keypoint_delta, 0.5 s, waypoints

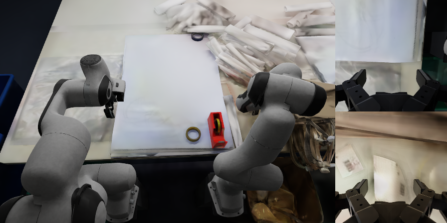R 544 1070 632, 25 97 2, 11 -1 -99, 78. L -269 795 470, -2 100 0, 3 0 -100, 85. Camera 1096, -1 87 50, 100 1 0

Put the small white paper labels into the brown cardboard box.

R499500500506500436493501562
